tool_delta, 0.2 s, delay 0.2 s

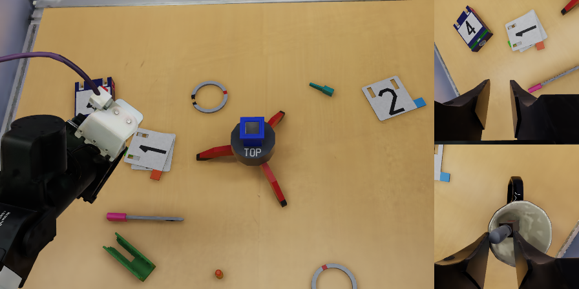R 448 724 450, -32 71 62, 88 -2 48, 32. L -253 663 310, 16 64 75, 77 39 -50, 28. Camera 854, -9 90 43, 99 10 0

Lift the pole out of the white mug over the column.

R501495493502501502499 L500500500500500500501
